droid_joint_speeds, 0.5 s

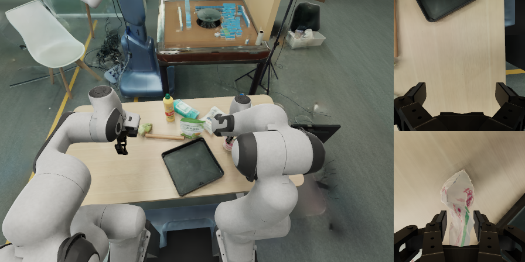R joints -5 2 4 -145 1 147 71, 462 -258 124, 0 1 -100, -89 46 0, 34. L joints -1 -41 0 -154 0 113 46, 326 244 305, 0 0 -100, -100 3 0, 85. Camera -145 -38 1111, 56 -3 -83, -2 -100 2

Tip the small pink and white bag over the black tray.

[0.01, -0.23, 0.02, 0.04, 0.03, -0.27, 0.00, 1.00, 0.00, 0.00, 0.00, 0.00, 0.00, 0.00, 0.00, 0.00]
